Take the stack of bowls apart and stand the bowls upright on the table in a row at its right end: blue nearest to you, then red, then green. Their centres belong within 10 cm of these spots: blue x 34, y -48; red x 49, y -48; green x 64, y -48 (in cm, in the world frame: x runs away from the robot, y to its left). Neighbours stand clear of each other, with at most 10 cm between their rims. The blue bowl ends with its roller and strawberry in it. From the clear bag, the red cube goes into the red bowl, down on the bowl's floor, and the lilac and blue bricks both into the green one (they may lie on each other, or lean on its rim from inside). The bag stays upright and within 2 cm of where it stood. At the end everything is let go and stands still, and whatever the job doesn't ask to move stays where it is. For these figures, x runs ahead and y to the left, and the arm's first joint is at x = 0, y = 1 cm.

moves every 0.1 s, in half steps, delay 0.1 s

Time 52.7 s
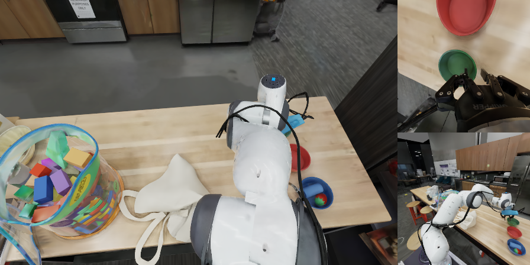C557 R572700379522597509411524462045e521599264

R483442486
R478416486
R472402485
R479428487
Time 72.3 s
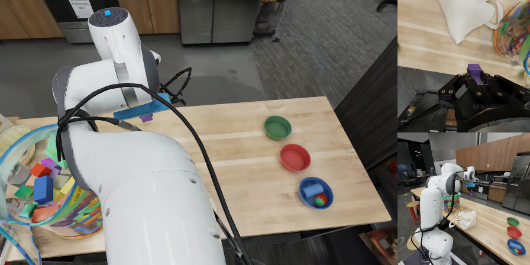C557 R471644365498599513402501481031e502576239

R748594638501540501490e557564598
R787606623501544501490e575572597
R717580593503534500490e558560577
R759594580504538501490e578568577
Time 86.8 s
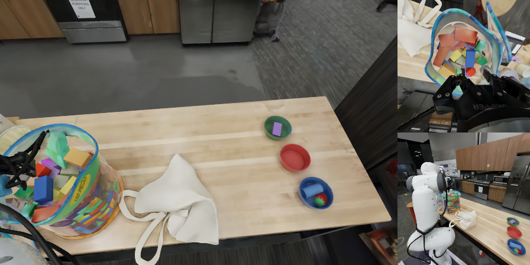C557 R384637302495599514406500465058e484571220

R513570490
R513560490
R513552490
R511542492
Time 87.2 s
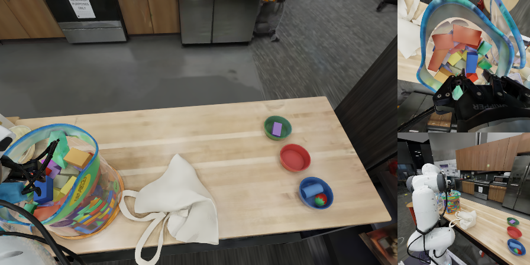C557 R385645301495599514407500464058e484571220

R510538493
R510530493
R510526493
R509522494
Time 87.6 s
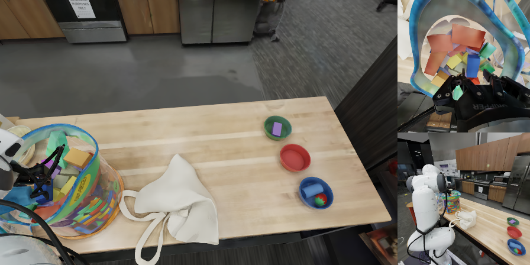C557 R385650301495599514407500464058e484571220

R509522494
R507522496500506500500
R507524496500506500500
R507520496500506500500
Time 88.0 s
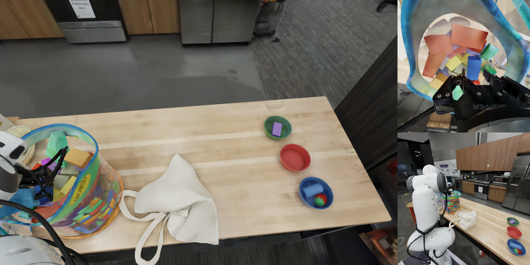C557 R385653301495599514407500464058e484571220

R506514494500506500500
R506508494500506500500
R506504494500506500500
R506504494500506500500
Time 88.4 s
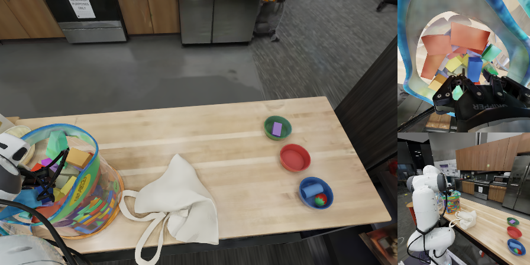C557 R385654301495599514407500464058e484572220

R506504494500506500500
R506502494500506500500
R504500496
R504498496
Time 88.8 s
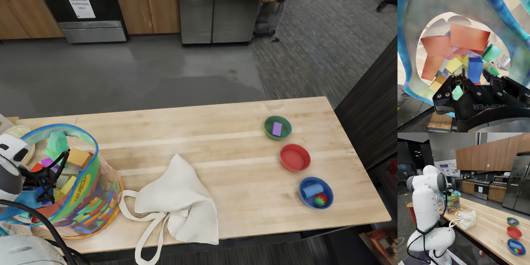C557 R386655301496599514406501466058e484572220

R503498494
R501496496
R501496496
R501496496
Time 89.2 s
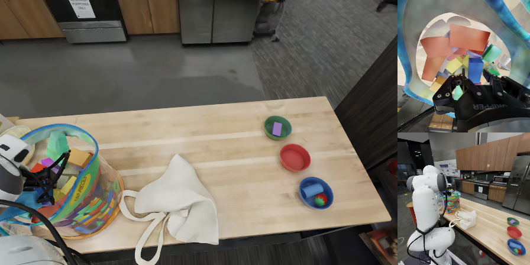C557 R386655301496599514406500467058e484571220

R501496496
hold
hold
hold
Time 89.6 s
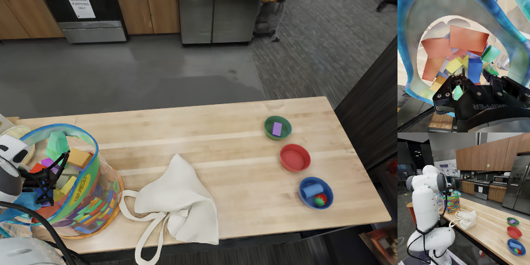C557 R386654300495599514406500466058e484571220

hold
hold
R501502501500500500460
R501502501500500500460
R501502501500500500460
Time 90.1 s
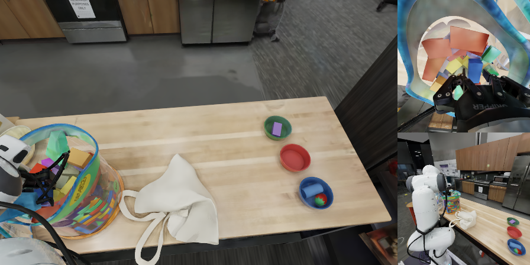C557 R386654300495599514406500466046e484571220

R500500503500500500460
R500500503500500500463
R500500503500500500470
R499500501500500500470
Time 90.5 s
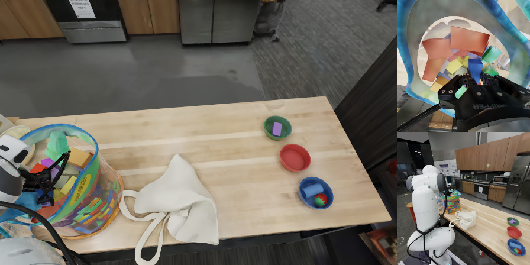C557 R386654300496599514406501466031e484571220

R499500501500500500470
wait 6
R499486501
R499472501
R499446501
R501426499
R504396496
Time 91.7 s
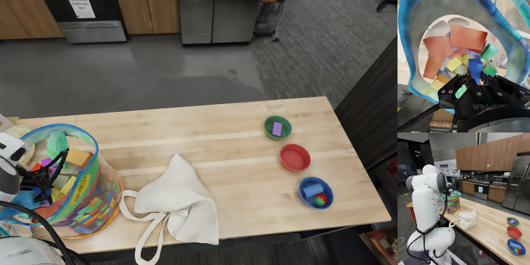C557 R385650301494599515406500467031e485571219

R506374494
R504358496
R503354494
R500372497
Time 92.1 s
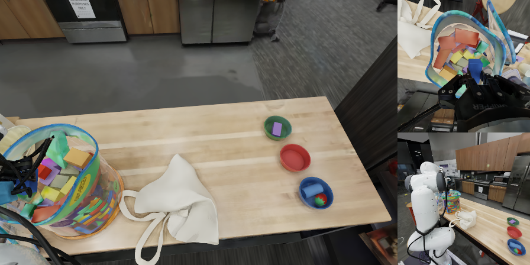C557 R386627301494599516405500468031e486570218

R497394497
R496436499497496497490
R492470500497494497490
R490496501496494496490
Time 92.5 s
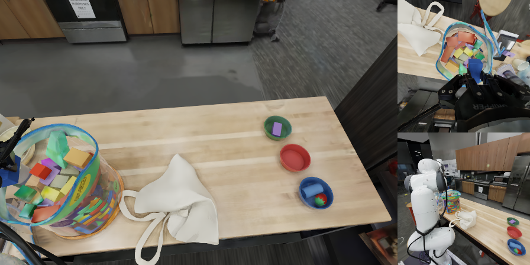C557 R387616300494598516405499469031e486570218

R490506501496494496490
R491508503496494496490
R493504501496494496490
R494502500496494499490
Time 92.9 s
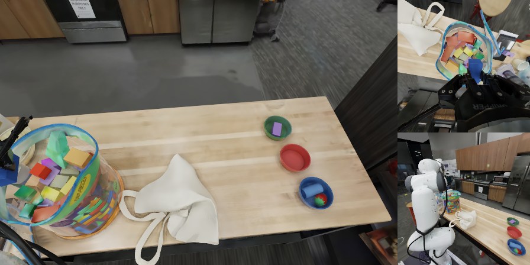C557 R387617301495599515405501468031e485571219

R494500500
R496498499
R499498496
R499498496
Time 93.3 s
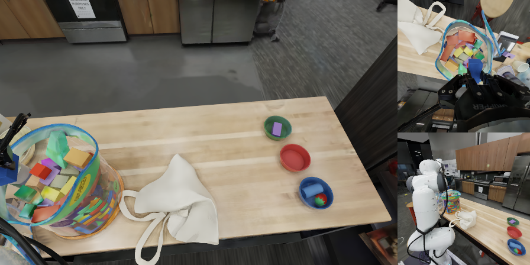C557 R386617301496599515406501466031e484572220

R500500494
hold
hold
hold
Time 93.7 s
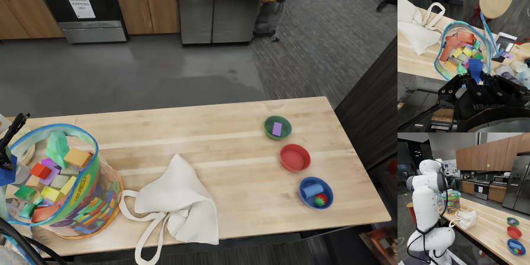C557 R386617300495599514406500466031e484572220

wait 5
R507504507e501500501
R521512536501504499490e501502510
R544526580500508500490e501508524
R575542631500514500490e502514542
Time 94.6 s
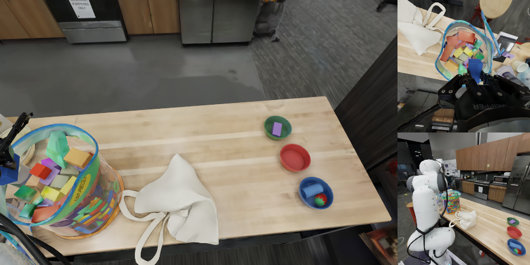C557 R388618303496599514405500468031e484572222

R606560681500518500490e503522564
R641578720500522503490e510530582
R602562665500518503490e506526567
R631568677500520503490e515532575
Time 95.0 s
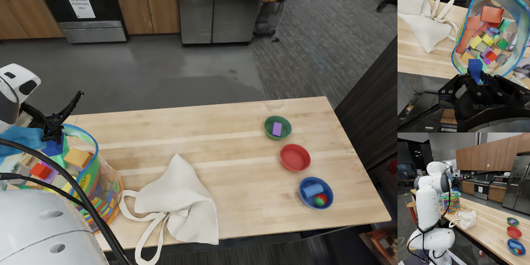C557 R409627330499599513402501478031e486574229

R666576690503522503490e524538585
R628554649503518503490e519532568
R682570672501522504490e536540583
R732582681501526504490e551548593
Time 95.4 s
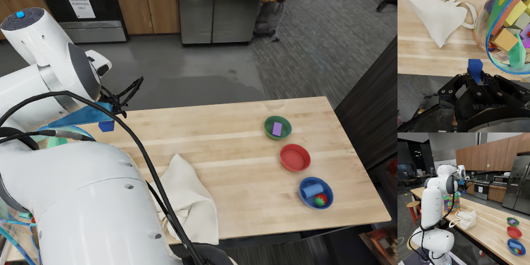C557 R434637353501599513401502489031e491578239

R681564642501520504490e541540574
R733578647503524506490e560548581
R775590642504526504490e578554583
R711566607504520504490e561544563
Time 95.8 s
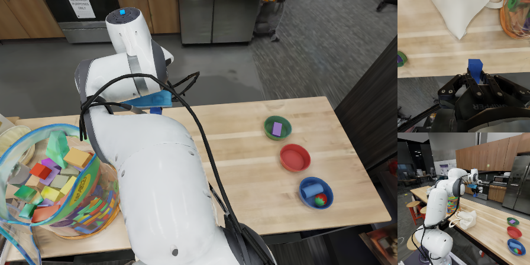C557 R478651376502599512400502504031e501584250

R759580600504524504490e581552566
R790586583504526504490e595556561
R717564562506520503490e574546548
R753574547506522503490e590552544
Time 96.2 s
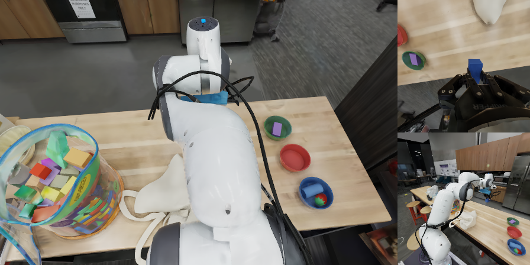C557 R515662384504599511401502515031e511588256

R766578529506524503490e597554537
R695556522506518503490e575544528
R713562510506518503490e585546524
R708560499506518503490e585546518
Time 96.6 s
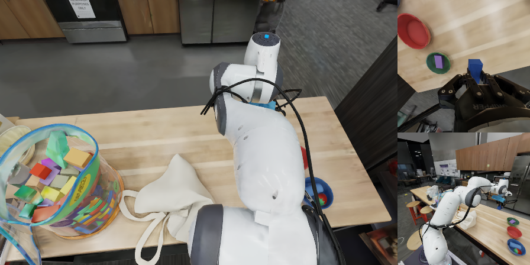C557 R552672384505599511404502526031e524594259

R707560489507518502490e585546512
R683554487508516503490e578542508
R626540495508510503490e558534505
R562520509507506504490e534526506
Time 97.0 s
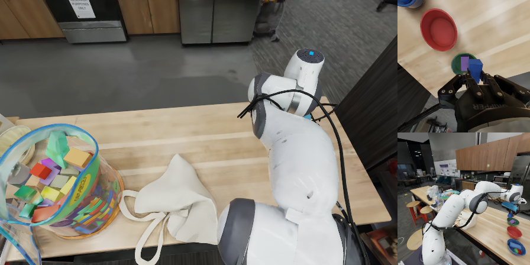C557 R583681378506599511406502535031e534598260

R515506521506502503490
R494498525506500503490
R493498524
R497500520
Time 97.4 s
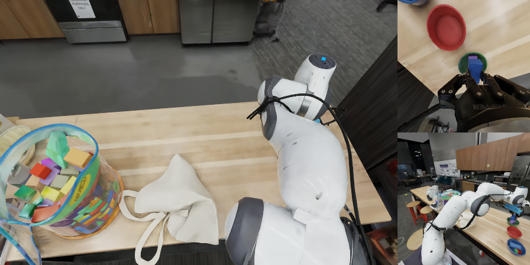C557 R584681379506599512406501535031e536599260

R500502517
R503502514
R504502510
R506502506
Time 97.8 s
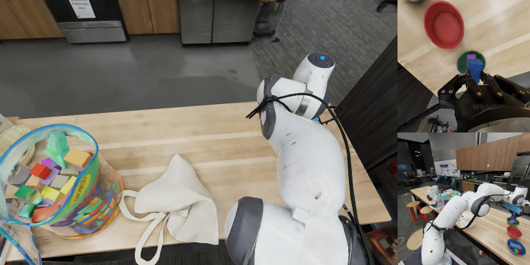C557 R583681381505599513406500535031e536600261

R504500501
hold
hold
R496498499
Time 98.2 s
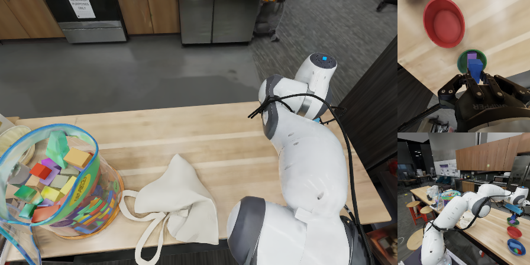C557 R584682381505599514406500535031e537601261

hold
hold
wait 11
R500524497
R501548499
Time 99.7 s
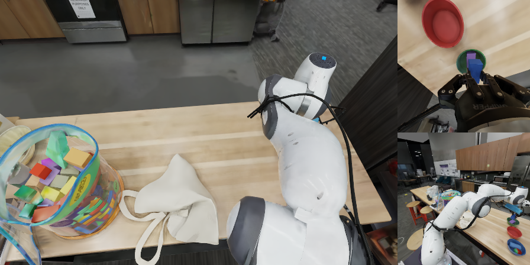C557 R583683381505599513407499536031e537601261

R503560500
R506562503
R506552506
R506540509
